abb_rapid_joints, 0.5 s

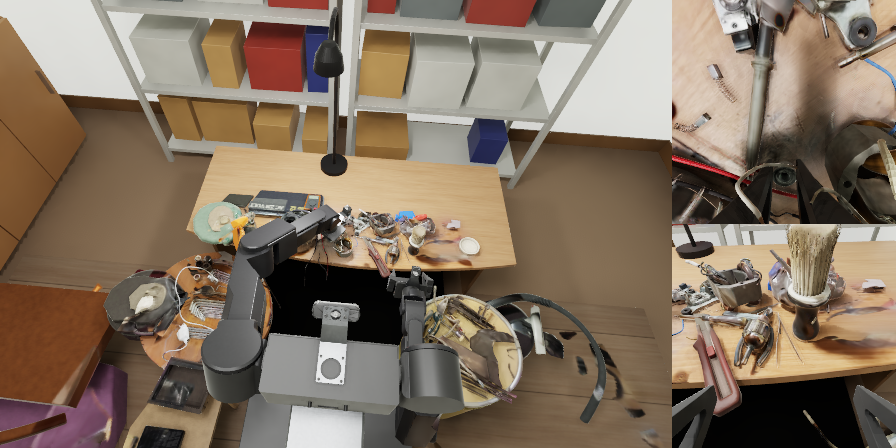R joints 5 4 -2 -105 -6 -1 32, 436 -230 78, 92 0 -39, -1 -100 -3, 99. L joints 66 -7 -89 43 72 -1 -63, 587 52 34, 13 -7 -99, -63 -77 -3, 17. Camera -190 -6 1283, 56 3 -83, 9 -100 2
T_ROB_R: MoveAbsJ [5.4,4.4,-1.5,-104.6,-5.9,-0.6,32.0], vmax, fine, tool0;
T_ROB_R: g_MoveTo 98.9;
T_ROB_L: MoveAbsJ [65.7,-7.3,-88.8,42.7,72.3,-0.9,-62.6], vmax, fine, tool0;
T_ROB_L: g_MoveTo 17.1;

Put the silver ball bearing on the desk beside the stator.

T_ROB_L: MoveAbsJ [64.7,-6.3,-89.4,40.2,71.6,-2.3,-61.2], vmax, fine, tool0;
T_ROB_L: g_MoveTo 12.8;
